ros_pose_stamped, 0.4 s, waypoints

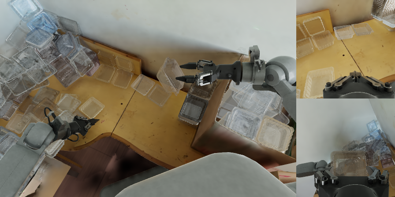R 434 -248 454, 47 85 -24, 71 -52 -47, 85. L 505 88 118, 25 -70 -67, -94 -34 0, 0. Camera 99 -9 1080, 40 -15 -90, -35 -94 0
right_pose: {position: {x: 0.4336, y: -0.2483, z: 0.4537}, orientation: {x: -0.756, y: -0.217, z: -0.436, w: 0.438}}
right_gripper: {position: 0.0853}
left_pose: {position: {x: 0.5050, y: 0.0878, z: 0.1183}, orientation: {x: 0.746, y: -0.527, z: 0.333, w: 0.234}}
left_gripper: {position: 0.0000}

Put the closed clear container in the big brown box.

right_pose: {position: {x: 0.3223, y: -0.3658, z: 0.4967}, orientation: {x: -0.778, y: -0.351, z: -0.434, w: 0.289}}
right_gripper: {position: 0.0823}
left_pose: {position: {x: 0.5048, y: 0.0878, z: 0.1182}, orientation: {x: 0.746, y: -0.528, z: 0.333, w: 0.234}}
